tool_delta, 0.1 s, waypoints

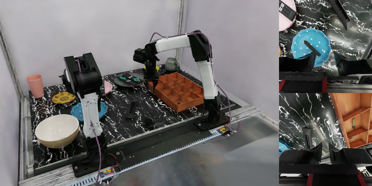R 62 603 1070, 1 97 22, 100 -2 3, 23. L -230 623 923, 49 71 52, 74 -2 -67, 65. Camera 705, 0 51 86, 100 0 0

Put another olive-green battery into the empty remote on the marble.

R527536486508503492501 L499500500500500500501
